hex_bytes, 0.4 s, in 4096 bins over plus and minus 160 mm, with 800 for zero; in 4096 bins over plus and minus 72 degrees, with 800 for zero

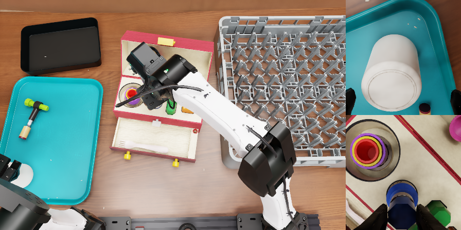R -47 752 327, -19 95 26, 81 0 59, 24. L -468 804 126, -6 100 -3, -92 -4 39, 87. Camera 907, 1 94 33, 100 -1 0

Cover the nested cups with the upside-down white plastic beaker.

8067FE7F27FB8047FDC6A80080083C8007F97FF000
